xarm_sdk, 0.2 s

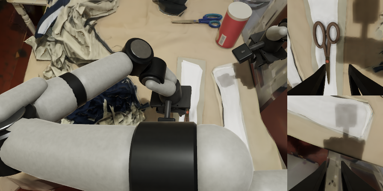R 440 -164 123, 0 0 -100, 95 31 0, 21. L 286 109 112, -10 -22 -97, 19 95 -24, 33. Camera 7 222 755, 46 -4 -89, -4 -100 2
right.set_servo_cartesian([440.4, -163.6, 122.8, -179.8, 0.2, 108.2])
right.set_gripper_position(195)
left.set_servo_cartesian([285.7, 108.7, 112.1, -166.0, -3.2, 168.0])
left.set_gripper_position(308)

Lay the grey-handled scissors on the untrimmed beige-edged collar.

right.set_servo_cartesian([440.6, -163.7, 122.8, -179.8, 0.2, 108.2])
right.set_gripper_position(210)
left.set_servo_cartesian([283.6, 117.5, 121.3, -165.7, -3.2, 167.8])
left.set_gripper_position(320)
